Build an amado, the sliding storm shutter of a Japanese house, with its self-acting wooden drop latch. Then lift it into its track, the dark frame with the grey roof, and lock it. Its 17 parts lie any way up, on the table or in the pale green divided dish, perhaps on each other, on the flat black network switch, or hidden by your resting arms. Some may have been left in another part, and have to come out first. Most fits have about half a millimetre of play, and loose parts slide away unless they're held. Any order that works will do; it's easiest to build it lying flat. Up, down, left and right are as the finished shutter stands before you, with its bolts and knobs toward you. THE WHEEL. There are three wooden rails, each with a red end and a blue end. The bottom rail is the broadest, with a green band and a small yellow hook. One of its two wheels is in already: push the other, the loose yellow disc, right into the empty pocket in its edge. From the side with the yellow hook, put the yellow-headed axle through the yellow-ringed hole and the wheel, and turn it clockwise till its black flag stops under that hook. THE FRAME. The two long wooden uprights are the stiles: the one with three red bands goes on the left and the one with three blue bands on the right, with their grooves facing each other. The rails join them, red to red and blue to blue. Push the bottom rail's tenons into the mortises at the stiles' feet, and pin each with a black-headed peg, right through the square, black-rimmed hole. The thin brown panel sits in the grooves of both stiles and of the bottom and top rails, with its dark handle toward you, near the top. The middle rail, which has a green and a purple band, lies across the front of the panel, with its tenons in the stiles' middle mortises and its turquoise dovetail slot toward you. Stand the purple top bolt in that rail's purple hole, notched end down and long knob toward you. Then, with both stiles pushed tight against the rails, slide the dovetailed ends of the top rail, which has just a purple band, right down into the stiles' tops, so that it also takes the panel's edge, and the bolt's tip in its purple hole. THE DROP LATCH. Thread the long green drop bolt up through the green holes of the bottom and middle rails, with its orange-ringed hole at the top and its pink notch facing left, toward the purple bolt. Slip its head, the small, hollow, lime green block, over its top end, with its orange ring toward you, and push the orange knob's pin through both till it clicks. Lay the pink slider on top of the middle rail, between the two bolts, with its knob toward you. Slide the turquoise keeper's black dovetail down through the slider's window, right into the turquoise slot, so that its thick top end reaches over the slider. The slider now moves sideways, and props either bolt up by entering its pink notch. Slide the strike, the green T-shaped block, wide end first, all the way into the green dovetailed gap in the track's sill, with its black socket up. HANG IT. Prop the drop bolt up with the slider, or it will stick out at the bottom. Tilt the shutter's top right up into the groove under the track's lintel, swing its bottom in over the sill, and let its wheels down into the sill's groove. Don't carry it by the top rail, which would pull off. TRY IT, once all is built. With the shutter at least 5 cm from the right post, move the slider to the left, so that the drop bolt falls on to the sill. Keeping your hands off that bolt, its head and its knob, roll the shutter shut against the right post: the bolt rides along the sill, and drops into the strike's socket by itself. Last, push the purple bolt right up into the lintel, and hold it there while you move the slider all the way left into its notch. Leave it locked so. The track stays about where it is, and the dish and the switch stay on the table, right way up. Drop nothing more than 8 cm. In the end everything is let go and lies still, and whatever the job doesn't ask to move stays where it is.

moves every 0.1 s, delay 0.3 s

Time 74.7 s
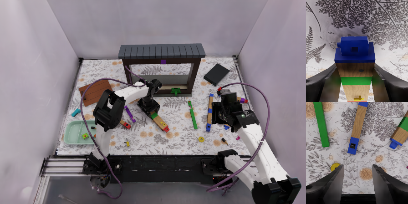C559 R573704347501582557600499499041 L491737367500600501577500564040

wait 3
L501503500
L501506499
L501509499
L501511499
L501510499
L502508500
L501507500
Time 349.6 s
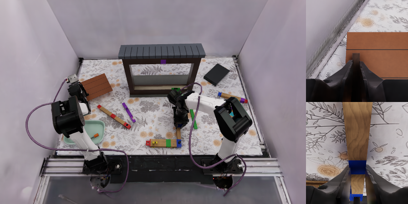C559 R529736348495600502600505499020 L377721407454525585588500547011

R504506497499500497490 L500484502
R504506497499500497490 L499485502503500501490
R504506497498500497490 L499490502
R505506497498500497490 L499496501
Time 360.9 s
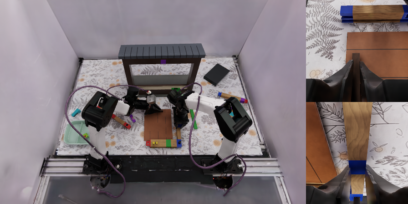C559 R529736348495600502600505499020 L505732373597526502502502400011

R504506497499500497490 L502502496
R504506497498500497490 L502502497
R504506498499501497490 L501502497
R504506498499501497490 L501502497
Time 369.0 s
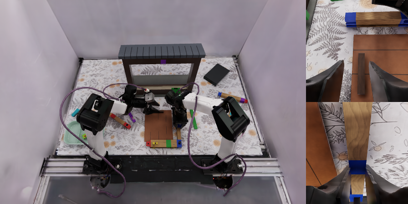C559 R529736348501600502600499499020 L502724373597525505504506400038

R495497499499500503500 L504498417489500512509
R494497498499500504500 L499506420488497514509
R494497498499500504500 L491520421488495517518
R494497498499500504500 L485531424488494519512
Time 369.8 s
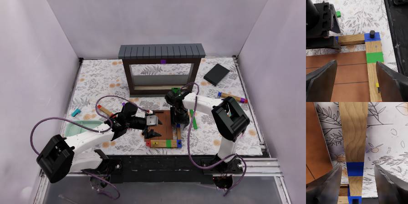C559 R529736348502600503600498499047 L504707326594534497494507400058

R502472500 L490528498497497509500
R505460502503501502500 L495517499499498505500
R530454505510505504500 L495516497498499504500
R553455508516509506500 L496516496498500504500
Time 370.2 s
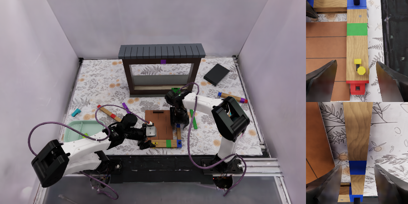C559 R529736348501600502600499499047 L498720323589546501500501400058

R576463510520513505500 L496515496498500504500
R585473512522514502500 L498511497498500503500
R585485515524513497506 L500504498
R583492518525512494506
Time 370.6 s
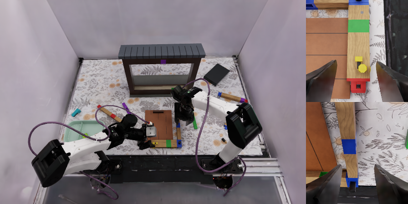C559 R536724349495599511600506493047 L497723323587548502502501400058

R584498520526512490508
R585501522526513487500
R585506523526514484500
R585510524525514481500
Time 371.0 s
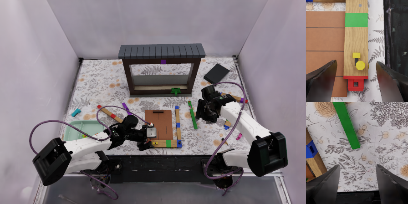C559 R561718351496594533596512475053 L496725322586551501502499400058

R585514525524515479500
R585516527524515477500
R561507526519510481500
R538496523515505485500
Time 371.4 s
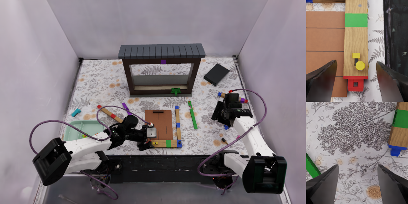C559 R585723353513586550591510460056 L496725322586550501502500400058

R520487521511500489500
R512489515508500492500
R510493509504500493500
R509496505503501494500
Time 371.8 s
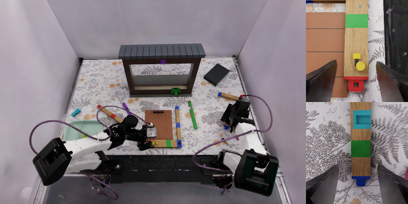C559 R601728356529576558587505450056 L496725322586550502502500400058

R507498503502501495500
R504500501
R502500500
hold
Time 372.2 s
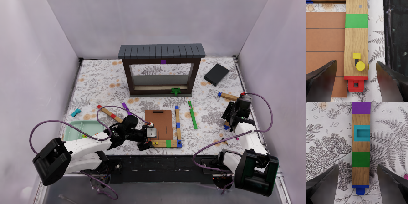C559 R603726359532571562587503451056 L496725322587550502502500400058

hold
hold
hold
R500509502
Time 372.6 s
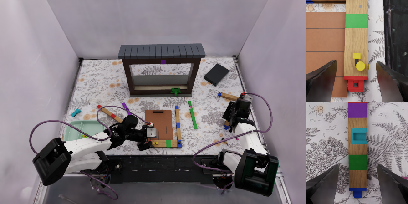C559 R604725359535570562587501450056 L496725322587550502502500400058

R502515504499500501500
R503520505
R503515505
R503509507
R503505508
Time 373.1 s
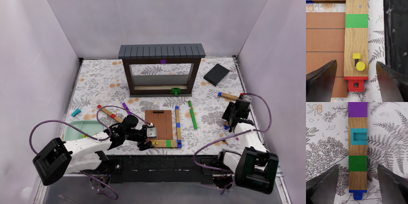C559 R604728360534571561587501451056 L496725322587550502502500400058

R503507507
R502509505
R502508505
R503507506
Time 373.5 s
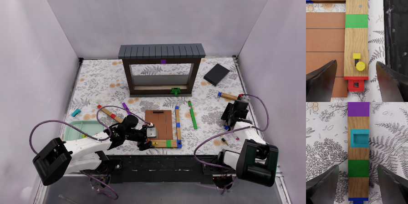C559 R605732361534572561587500451056 L496725322587550502502500400058

R503506505
R502504504
R502502502
hold
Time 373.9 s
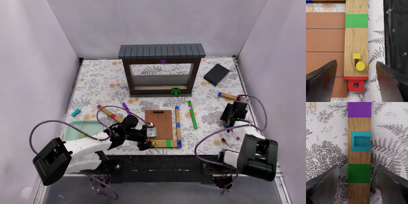C559 R605735362534571561587500451056 L496725322587550502502500400058

hold
hold
hold
R499502499
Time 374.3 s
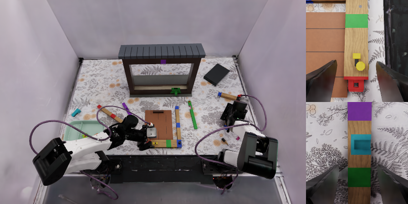C559 R605735363535571562587500451056 L496725322587550502502500400058

R498502500
R498501500
hold
hold
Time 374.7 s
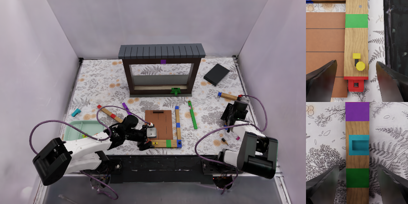C559 R606735363535571562587501451056 L496725322587550502502500400058

hold
hold
L501503500
L503505500
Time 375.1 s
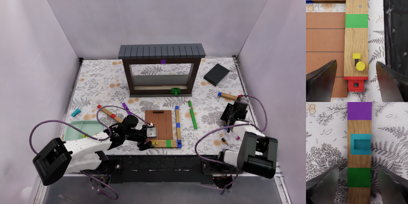C559 R605736363533571562587501451056 L496725322587550502502500400058

L504508500
L504510500
L504510501
L504506502
L503503503
L502501504
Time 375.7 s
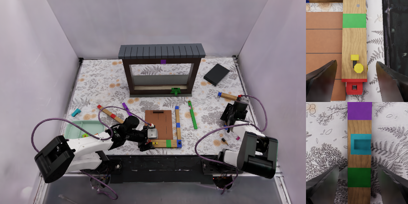C559 R605736363533571562587501451056 L497727322586550500501499400058

L500501504
L500502504
L499503503
L499503503
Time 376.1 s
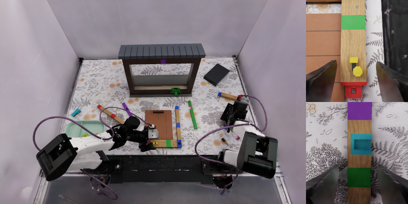C559 R605736363533571562587501451056 L498727321587549500500499400058

L499502502
L499501502
hold
hold
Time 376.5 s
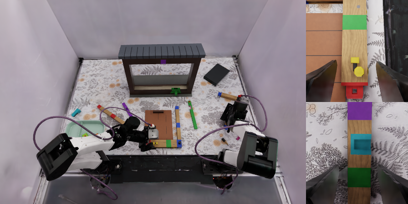C559 R605736363533571562587501451056 L498728322587550501501500400058

hold
R501500500
R502500499
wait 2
R499500500499500500460
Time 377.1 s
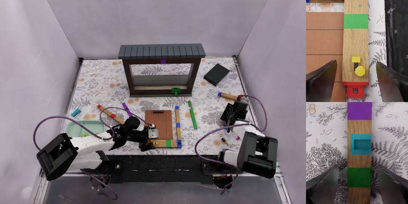C559 R605736363534571562587501451056 L498728322587550501502500400058

R499500500499500500460
R499499500499500500460
R500499500499500500471
R500499500499500500471
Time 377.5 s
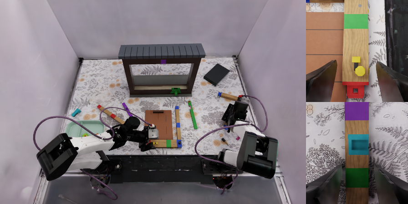C559 R606736362534571562587501450038 L498728322587550501502500400058

R500499500499500500471
hold
hold
hold
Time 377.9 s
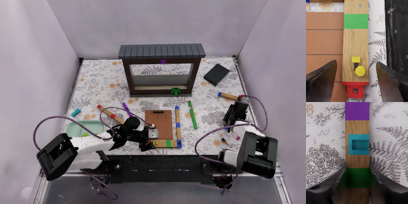C559 R606736362534571562587501450030 L498728322587550501502500400058

hold
hold
hold
hold
L503504500
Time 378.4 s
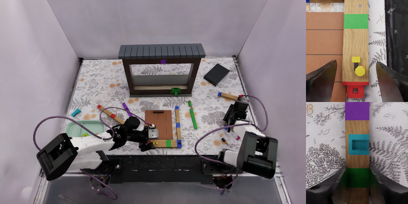C559 R606736362534572561587501450030 L498728322587550501502500400058

L505508500
L505507500
L506505501
L506503501502500498500
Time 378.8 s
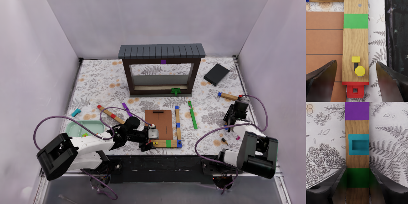C559 R606736362534572561587501450030 L498729322586551501502499400058

L506504502
L506506502
L506506502
L507506502
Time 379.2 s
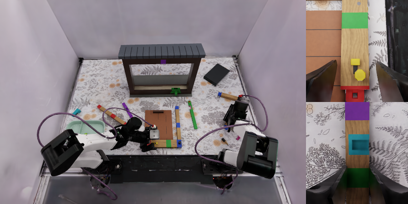C559 R606736362534572561587501450030 L499731322586551500500499400058

L505503502501498498500
L504500503501498498500
L503497503502498498500
L502498502
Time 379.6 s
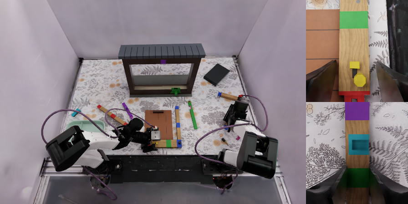C559 R606736362534572561587501450030 L501734322586552499500499400058

L501499501
hold
hold
R500491501 L501498501
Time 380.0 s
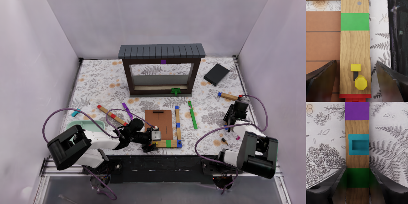C559 R606736362534572561587501450030 L501734322586551500500500400058

R500483500 L501498501
R500474500
R499468501
R499476501
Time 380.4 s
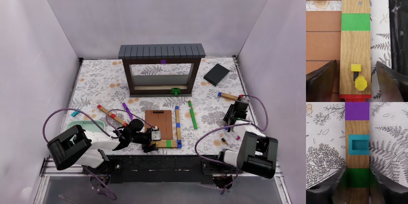C559 R606735362534572560587501450030 L501734322586551501502500400058

R498488499
R498498497
R498500498
R499497501
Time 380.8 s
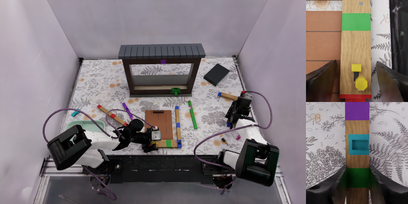C559 R607727363535571561587501450030 L501734322586551502502500400058

R500496503
R500496503
R500496503
R499496503
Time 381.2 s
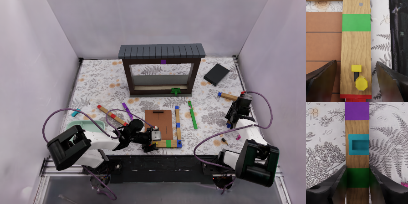C559 R606728361534573559587500450030 L501734323586550502502500400058

R499497503
R499498503
R500499502
R500499502
R500499502
R499499502
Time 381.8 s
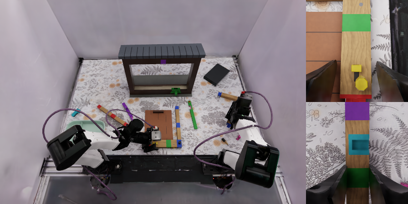C559 R606727362535572560587500450030 L501734323586550502502500400058

R499499502
R499499502
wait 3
L500500500500500500460
L500500500500500500460
L500500500500500500460
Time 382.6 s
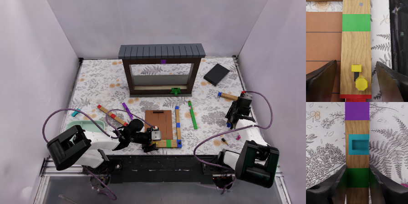C559 R606727362534572561587501450030 L501734323586550502502500400058

L500500500500500500461
L500500500500500500461
L500500500500500500461
L496505498498500502490
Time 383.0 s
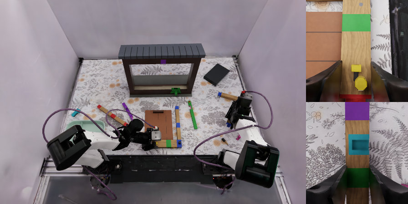C559 R606727362534572561587501450030 L501734322586550502502500400040

L493509497497499504490
L491513495496499505490
L489516494496499507490
L487518493495499508490
L487518493495499508490
L485520492494499509490
L484523491494499510490
L482525490493498511490
L481527489493498512490
L481527489493498511490
L481527490493498511490
L481527490493498511490
L481527489493498511490
L481527490493498511490
L481527490493498511490
L481527490493498511490
L481526490493498511490
R475493497498485500490 L481526490493498511490
R450485494496471500490 L481527490493498511490
R427479491495458500490 L481526490493498511490
R417477487494451499490 L481526490493498511490
R417485482492450498490 L481527490493498511490
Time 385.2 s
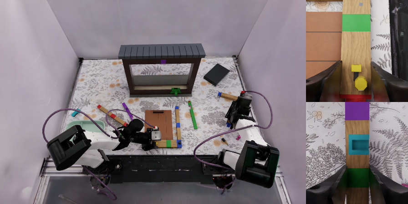C559 R604726362532572562589500454030 L501734322586550502502500400040

R417494477490449497490 L481526490493498511490
R418500476491449497490 L481526490493498511490
R418499477493449498490 L481527490493498511490
R418501479495449498490 L481526490493498511490
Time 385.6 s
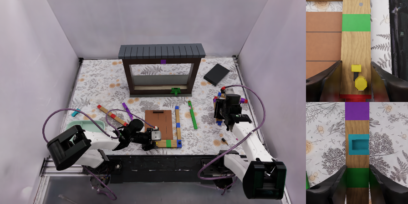C559 R579717363501572570600499499030 L501734322586550502502500400040

R418504480496448498490 L481526490493498511490
R418507481498448499490 L481527490493498511490
R419508483499448501490 L481527490493498511490
R418508486502448503490 L481527490493498511490
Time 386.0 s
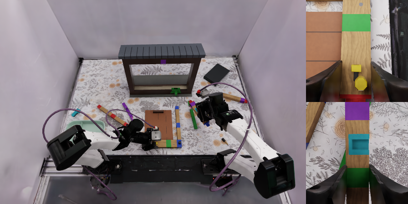C559 R553716359469575558587499549030 L501734322586550502502500400040

R417507488503449505490 L481526490493498511490
R423508488504453507490 L481526490493498511490
R430508488504456508490 L481526490493498511490
R444508489504464508490 L481526490493498511490
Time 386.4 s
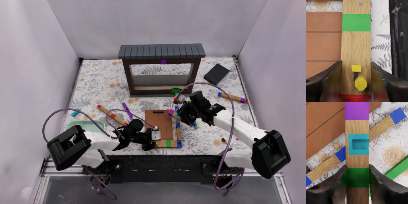C559 R529720354447578533553501585030 L501734322586550502502500400040

R453508490503469508490 L481527489493498511490
R469513491502478506490 L481527490493498511490
R481518492501485505490 L481526490493498511490
R491523493500491504490 L481526490493498511490
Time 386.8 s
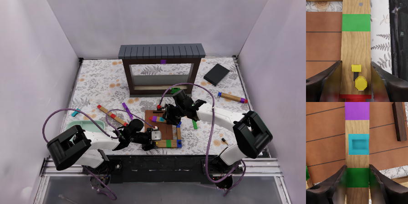C559 R507724352434575509514501599030 L501734322586550502502500400040

R495526493500494503490 L481526490493498511490
R499524490498495502490 L481526490493498511490
R501518488498496501490 L481526490493498511490
R501510488498496501490 L481527490493498511490
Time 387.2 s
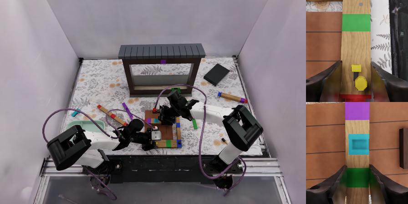C559 R502728353431572505505499600030 L501734322586550502502500400040

R501507488498496501490 L481526490493498511490
R502507487497496500490 L481526490493498511490
R503508486496496500490 L481526490493498511490
R503507488496497499490 L481527490493498511490
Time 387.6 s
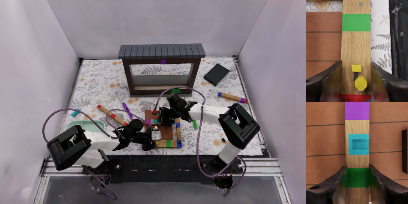C559 R502731353430572505505498600030 L501734322586550502502500400040

R503505491497497500490 L481526490493498511490
R501502495 L481526490493498511490
R502502497 L481526490493498511490
R502501499 L481527489493498511490
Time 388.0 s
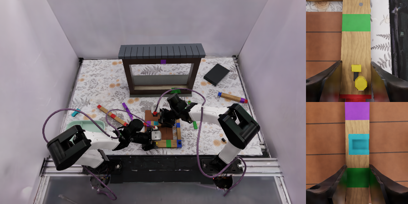C559 R502732351430571502502499600030 L501734322586550502502500400040

L481527489493498511490
R502501500 L481526490493498511490
R502501500 L481526490493498511490
L481526490493498511490
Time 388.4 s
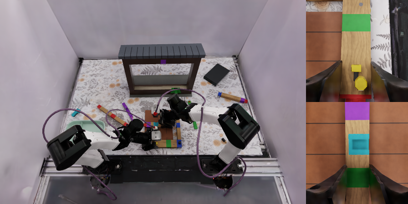C559 R502733350429571500500500600030 L501734322586550502502500400040

L481526489493498511490
L481527490493498511490
L481527490493498511490
L481526490493498511490
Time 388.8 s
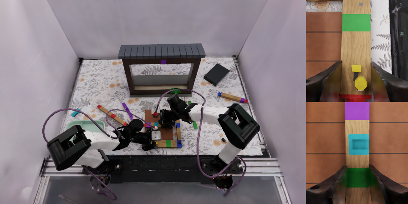C559 R502733350430571500500501600030 L501734322586550502502500400040

R501501501 L481526490493498511490
R502501500 L481527490493498511490
R504502500 L481527490493498511490
R504502499 L481526490493498511490
R503501500 L481526490493498511490
R501499501 L481526490493498511490
R500497502 L481526490493498511490
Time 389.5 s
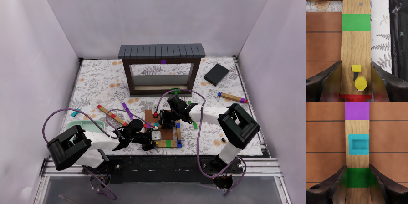C559 R503734349430572499500501600030 L501734322586550502502500400040

R500497502 L481527490493498511490
R500497502 L481526490493498511490
R500497502 L481526490493498511490
R500497502 L481526490493498511490
R500498502 L481527490493498511490
R500497502 L481527490493498511490
R500497502 L481527490493498511490
R500497502 L481526490493498511490
R500497501 L481526490493498511490
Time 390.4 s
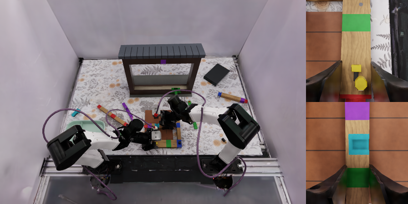C559 R503734349430572499500502600030 L501734322586550502502500400040

R499497501 L481526490493498511490
R499498501 L481526489493498511490
L481527490493498511490
L481527490493498511490
L481526490493498511490
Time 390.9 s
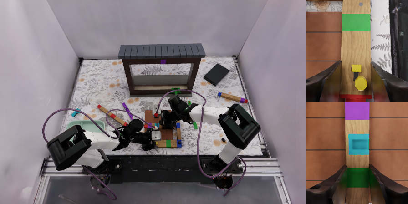C559 R504734349430571499500501600030 L501734322586550502502500400040

R501500501 L481526490493498511490
R503501502500501500490 L481526489493498511490
R502501501 L481526490493498511490
R502501501 L481527490493498511490
L481526490493498511490
L481526490493498511490
L481527490493498511490
L481526490493498511490
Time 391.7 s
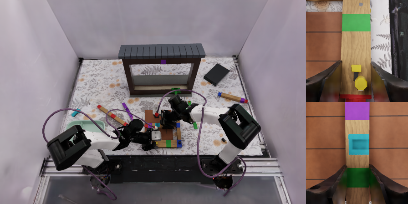C559 R504734349430571500501501600030 L501734322586550502502500400040

L481526490493498511490
L481527490493498511490
R501500501 L481526490493498511490
R502499501 L481526490493498511490
R502500500 L481526490493498511490
L481527490493498511490
L481527490493498511490
L481526490493498511490
L481526490493498511490
L481526490493498511490
